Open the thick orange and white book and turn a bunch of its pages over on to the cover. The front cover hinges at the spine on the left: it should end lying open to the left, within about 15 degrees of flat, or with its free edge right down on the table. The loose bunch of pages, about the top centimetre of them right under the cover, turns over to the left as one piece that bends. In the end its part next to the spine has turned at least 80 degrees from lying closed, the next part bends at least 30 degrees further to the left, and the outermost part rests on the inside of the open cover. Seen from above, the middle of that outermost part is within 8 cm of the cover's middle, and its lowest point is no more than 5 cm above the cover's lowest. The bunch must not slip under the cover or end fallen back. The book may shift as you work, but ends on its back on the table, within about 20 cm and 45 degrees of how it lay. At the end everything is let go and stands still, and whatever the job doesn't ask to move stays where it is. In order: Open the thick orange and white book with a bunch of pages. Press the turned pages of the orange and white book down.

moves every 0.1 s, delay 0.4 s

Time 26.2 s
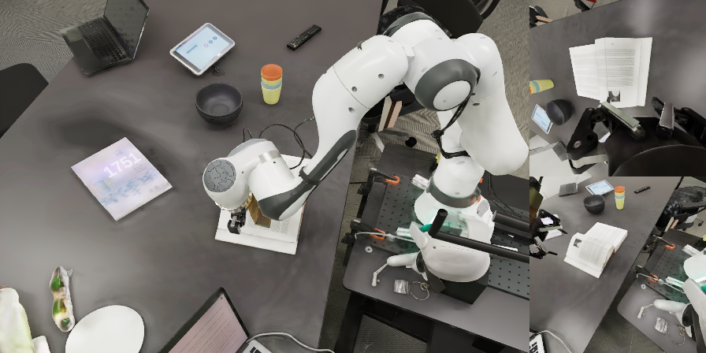C551 R488758430509591541480542412088e579633429

hold
hold
hold
hold
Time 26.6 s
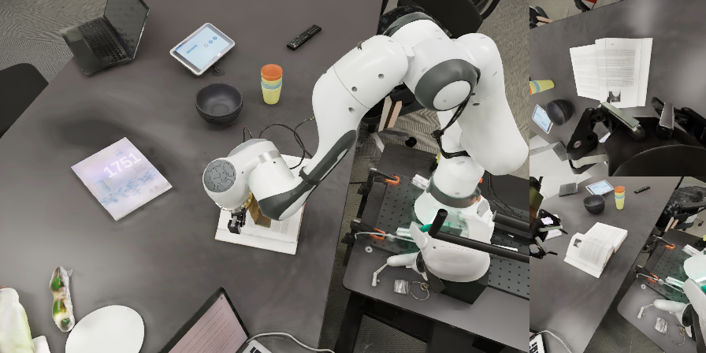C551 R488758430510591541480542412088e579633429

hold
hold
hold
hold
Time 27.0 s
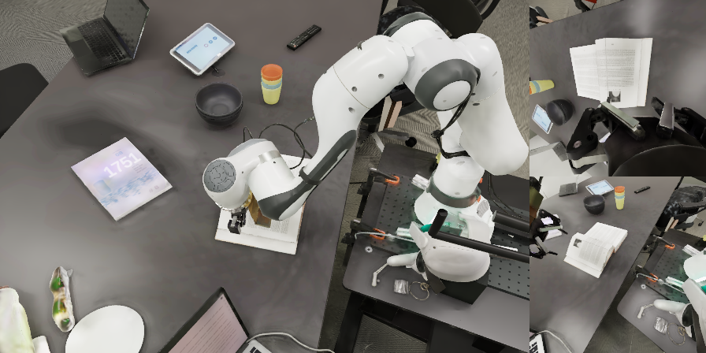C551 R488758430510591541480542412088e579633429

hold
hold
hold
hold
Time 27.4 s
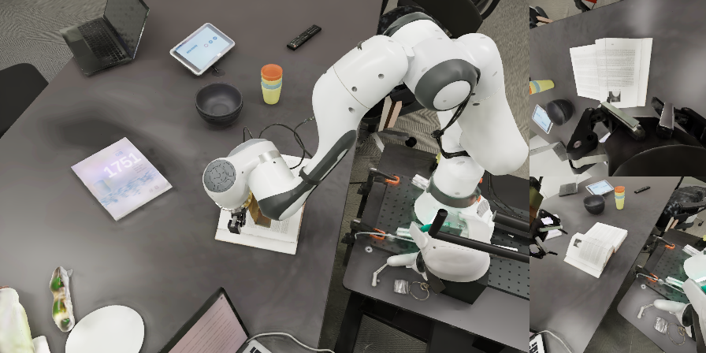C551 R488758430510591541480542412088e579633429

done
